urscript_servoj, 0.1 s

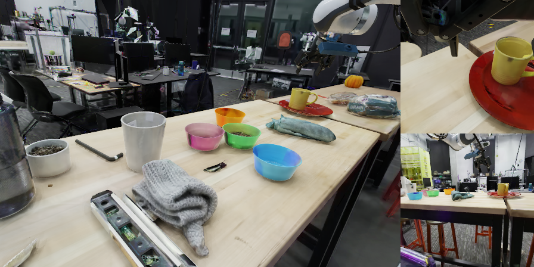R joints -20 9 -12 -97 3 132 -3, 606 -386 199, 36 -22 -90, -53 -85 0, 86. Camera 118 571 295, 71 -58 -39, -60 -80 8
servoj([-0.3545, 0.1527, -0.2155, -1.6892, 0.0534, 2.3038, -0.0456])
rq_move(2)

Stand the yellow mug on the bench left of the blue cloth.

servoj([-0.4056, 0.4612, -0.2169, -1.3570, 0.1047, 2.3413, -0.0157])
